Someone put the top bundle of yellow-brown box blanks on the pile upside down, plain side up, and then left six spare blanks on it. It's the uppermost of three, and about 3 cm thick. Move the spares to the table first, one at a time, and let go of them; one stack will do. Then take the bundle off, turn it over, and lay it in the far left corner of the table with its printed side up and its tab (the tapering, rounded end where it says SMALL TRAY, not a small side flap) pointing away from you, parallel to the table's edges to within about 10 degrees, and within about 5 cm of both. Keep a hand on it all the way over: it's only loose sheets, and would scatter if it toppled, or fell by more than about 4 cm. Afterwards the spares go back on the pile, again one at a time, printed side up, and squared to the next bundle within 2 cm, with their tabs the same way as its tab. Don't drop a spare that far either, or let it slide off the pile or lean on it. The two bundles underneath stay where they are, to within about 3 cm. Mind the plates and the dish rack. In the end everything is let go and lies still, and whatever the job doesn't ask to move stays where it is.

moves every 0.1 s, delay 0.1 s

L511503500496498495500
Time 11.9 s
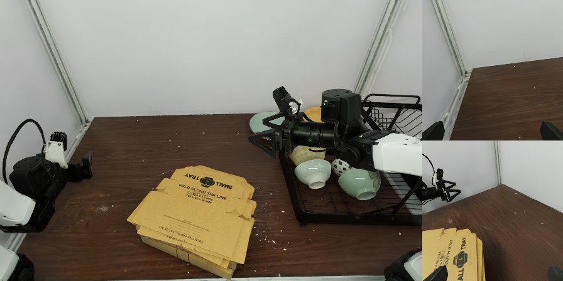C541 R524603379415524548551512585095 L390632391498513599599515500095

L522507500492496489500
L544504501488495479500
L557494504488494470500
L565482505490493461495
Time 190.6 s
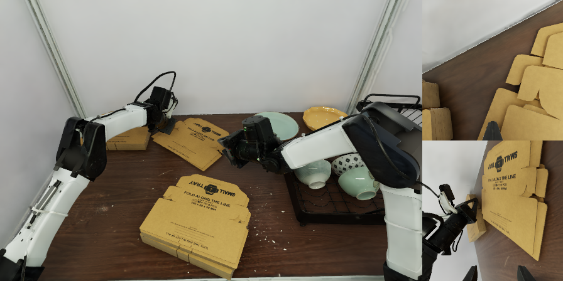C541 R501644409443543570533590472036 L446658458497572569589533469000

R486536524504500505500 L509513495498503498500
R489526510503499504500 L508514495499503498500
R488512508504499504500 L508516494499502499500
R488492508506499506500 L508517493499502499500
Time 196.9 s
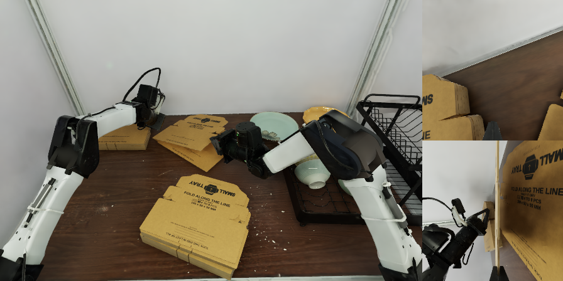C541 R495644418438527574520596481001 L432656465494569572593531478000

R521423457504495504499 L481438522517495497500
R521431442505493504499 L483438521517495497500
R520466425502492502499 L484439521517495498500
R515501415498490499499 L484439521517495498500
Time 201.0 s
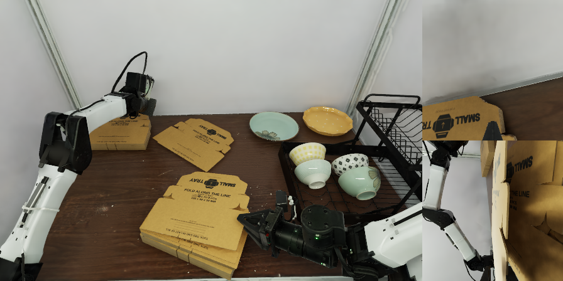C541 R512640334421532552529595487020 L427641470492558581594531487000

R504521498491499477519
R504519497491499477509
R507521496490499476506
R509523496489499475500
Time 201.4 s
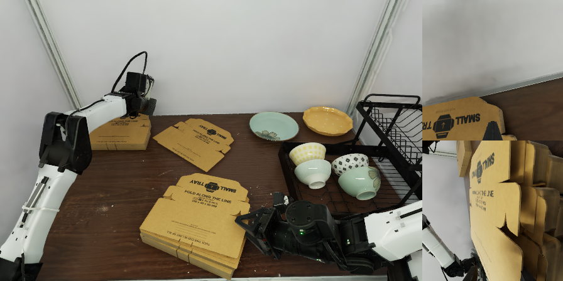C541 R512644334429549550546587481039 L427641470492558581594531487000

R508519496489499476500
R508516497490500477500
R506512498492500482500
R505510498493500485500
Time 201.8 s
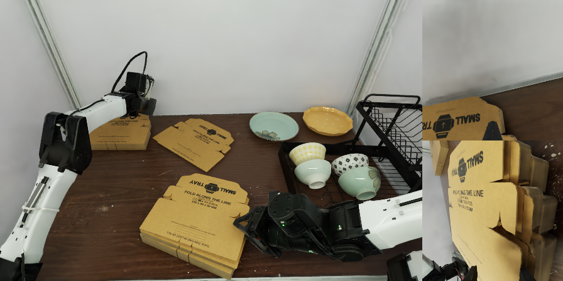C541 R512646334438564546560576475039 L427641470492558581594531487000

R507505498495500490500
R507501498496500494500
R511498496497500496500
R513494495
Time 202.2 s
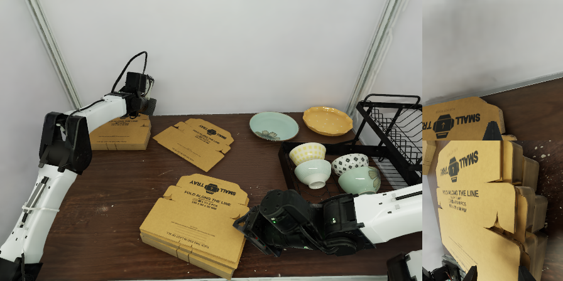C541 R512646333442568544564572473039 L427641470492558581594531487000

R515485494499500501500
R515478494500499504500
R512485495
R511496495
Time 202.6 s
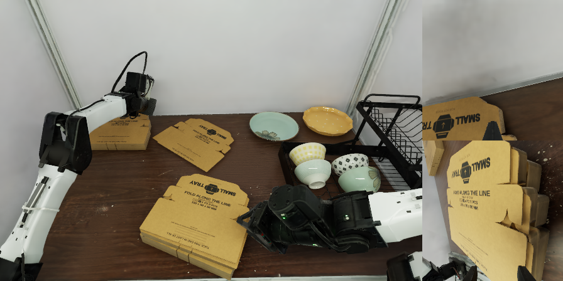C541 R514638333437563546559577474039 L427641470492558581594531487000

R509508495498499496500
R509513495498499494500
R508512496498499495500
R508511496498500495500
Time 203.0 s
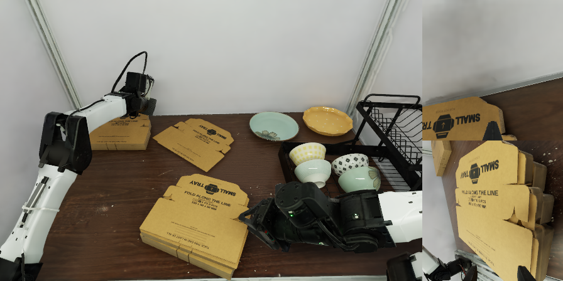C541 R515638332438563546559577474039 L427641470492558581594531487000

R507509497498500496500
R504505497498499497500
R502502499 L500498500
L500497500
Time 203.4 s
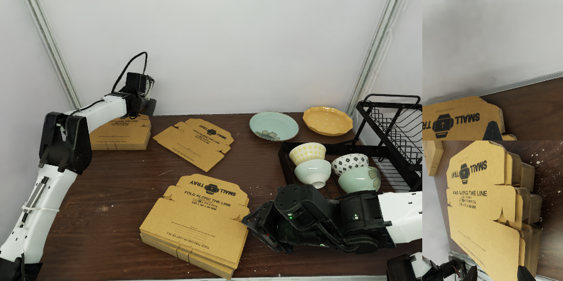C541 R517641332440567544562573473039 L426641470492558581594531487000

R499498500 L500498500
R499497500 L500498500
R499497501 L500498500
R499497501 L500498500
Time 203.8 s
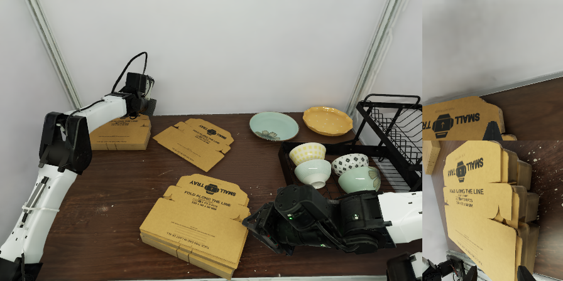C541 R517641331440567543563573473039 L426642470492558581594531487000

R499497501 L500497500
R499497501 L500498500
R499497501 L500498500
R499498501 L500498500
R499498501 L500498500
R499499501 L500498500
R494490514501499502500 L511504490498501501500
R490482526502497502500 L522510480495503502500
R481468553505500508500 L536517467491506503500
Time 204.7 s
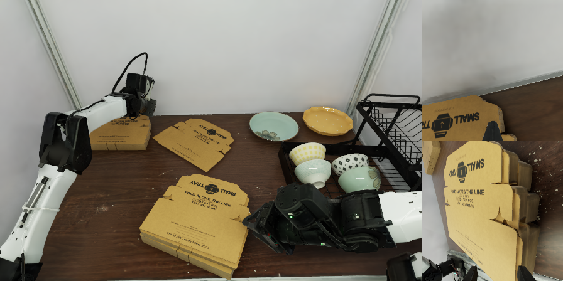C541 R518640334440567544562573472039 L427645468492560579594532486000

R471457570508501513500 L548512461489508504500
R469461583511505517500 L547513466490509504500
R469464588514507520500 L539519472489508504500
R473476587513509520500 L521526482490505504500
